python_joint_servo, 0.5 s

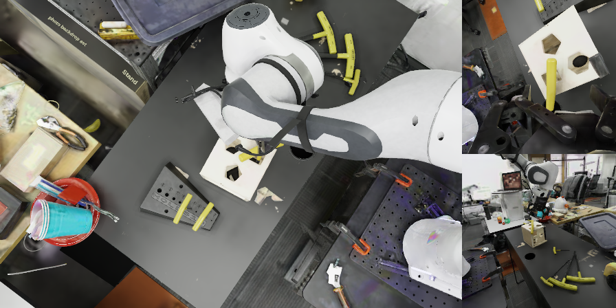R joints -8 16 6 -113 16 112 104, 527 52 213, -27 31 -91, 85 -36 -38, 88. Camera 476 209 1111, 8 -11 -99, -83 -56 0
arm.servo_j([-0.133, 0.283, 0.110, -1.970, 0.280, 1.948, 1.821])
arm.gripper.move(0.088)

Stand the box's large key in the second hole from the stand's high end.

arm.servo_j([-0.124, 0.280, 0.118, -2.034, 0.294, 2.013, 1.806])
arm.gripper.move(0.036)
